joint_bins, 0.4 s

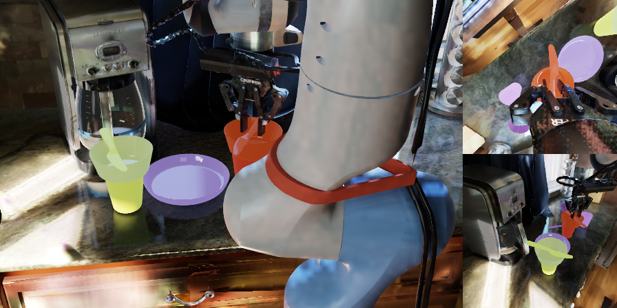R joints -10 -11 14 -139 3 128 34, 461 33 149, -2 -1 -100, 54 84 -2, 34. Camera -485 170 639, 86 -9 -50, -10 -100 0

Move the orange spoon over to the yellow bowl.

128 128 128 128 128 129 128 100
